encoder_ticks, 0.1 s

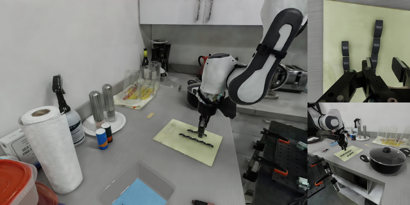R joints 6 18 4 -149 -12 167 11, 425 99 61, 2 0 -100, -21 98 -1, 38. Camera 259 645 495, 56 -69 -47, -77 -63 1
2118,2252,2098,356,1907,3953,2169,38

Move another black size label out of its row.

2119,2284,2087,348,1914,3983,2194,38
